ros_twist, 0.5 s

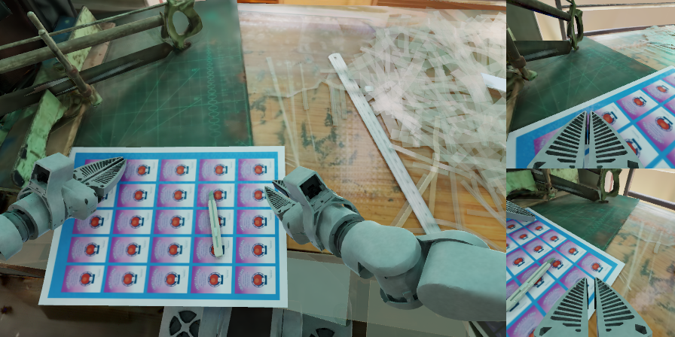R 472 -26 60, 51 50 -70, 71 -71 1, 12. L 506 308 30, 74 -30 -61, -38 -93 0, 3. Camera 206 -48 802, 38 8 -92, 12 -99 -4

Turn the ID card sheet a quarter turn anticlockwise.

right_twist: {linear: {x: -0.039, y: 0.043, z: -0.001}, angular: {x: 0.06, y: -0.06, z: 0.07}}
right_gripper: {position: 0.011}
left_twist: {linear: {x: 0.001, y: 0.000, z: -0.005}, angular: {x: 0.00, y: 0.00, z: 0.00}}
left_gripper: {position: 0.003}
